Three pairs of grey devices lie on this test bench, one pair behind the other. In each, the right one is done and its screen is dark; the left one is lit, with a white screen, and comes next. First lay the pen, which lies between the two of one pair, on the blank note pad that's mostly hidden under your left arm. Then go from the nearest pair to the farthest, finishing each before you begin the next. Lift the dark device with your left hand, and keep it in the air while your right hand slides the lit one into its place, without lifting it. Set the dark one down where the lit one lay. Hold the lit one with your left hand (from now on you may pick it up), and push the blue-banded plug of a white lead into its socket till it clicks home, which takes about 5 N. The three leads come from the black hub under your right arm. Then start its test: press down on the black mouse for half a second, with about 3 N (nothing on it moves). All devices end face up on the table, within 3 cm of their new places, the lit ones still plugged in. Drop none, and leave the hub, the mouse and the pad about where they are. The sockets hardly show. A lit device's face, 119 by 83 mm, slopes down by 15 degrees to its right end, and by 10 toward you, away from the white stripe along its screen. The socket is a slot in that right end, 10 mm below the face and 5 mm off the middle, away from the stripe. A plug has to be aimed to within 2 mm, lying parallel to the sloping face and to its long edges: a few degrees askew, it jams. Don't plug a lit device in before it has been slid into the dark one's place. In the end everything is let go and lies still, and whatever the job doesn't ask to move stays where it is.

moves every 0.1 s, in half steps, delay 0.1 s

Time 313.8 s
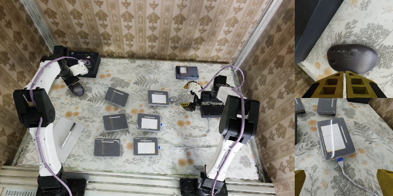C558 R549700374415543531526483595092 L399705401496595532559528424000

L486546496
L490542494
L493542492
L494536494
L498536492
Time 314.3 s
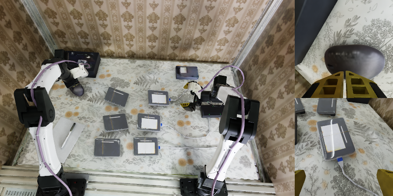C558 R549700374415543531526483595092 L398710402496594533557529423000

L500536491
L500536488
L500534488
L502530487
L503526489
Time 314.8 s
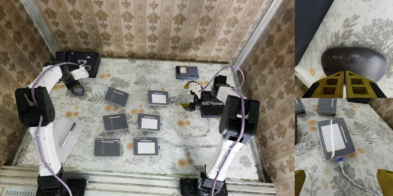C558 R549700374415543531526483595092 L398713402496594534557530424000

L502522487
L502520487
L502520487495502498500
L502520487495502498500
L503516489
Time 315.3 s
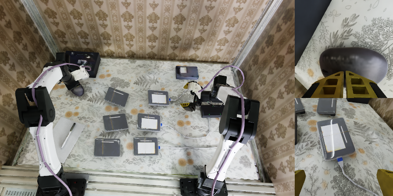C558 R549700374415543531526483595092 L398714402496594534557530424000

L501516490
L501516490
L501516490
L501516490
L501516490
L501514490
L501516490
L501516490
L501516490
L501496490
L501474490
L499444482
L498412476
L492388461
L486372446
L485374444502500499540
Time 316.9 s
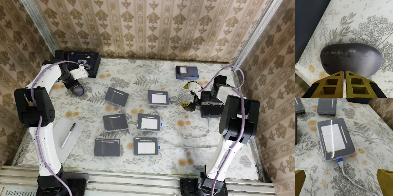C558 R549700374415543531526483595092 L398708399496595530557527422000

L487386448503500498540
L495422459501500497540
L501448469499502498540
L502462476499502498540
L502462478501502497527
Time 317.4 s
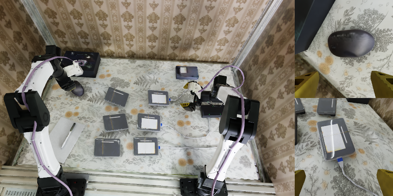C558 R549700374415543531526483595092 L396698395496595531557528423081

L501462481501500497511
L501462481
L500464484
L500470491
L500482496
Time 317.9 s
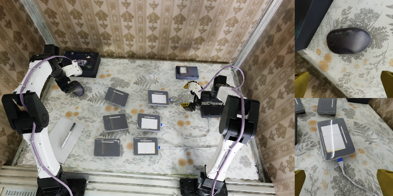C558 R549700374415543531526483595092 L396694392497595532557528423092

hold
hold
L500502504
L500502504
L500502504
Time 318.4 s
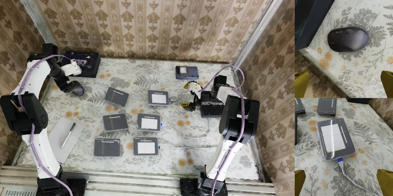C558 R549700374415543531526483595092 L396693392497595532557528423092

L500502504
L500502504
L499502503
L499502503
hold
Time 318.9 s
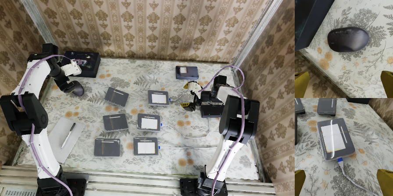C558 R549700374415543531526483595093 L396693392497595532557528423092

hold
hold
L498504501
L500504500
L500504500
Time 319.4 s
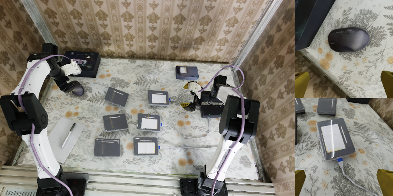C558 R549700374415543531526483595093 L396693392497595532557528423092

L500506500
L500504500
L500504500
L500504500
L500506500
done
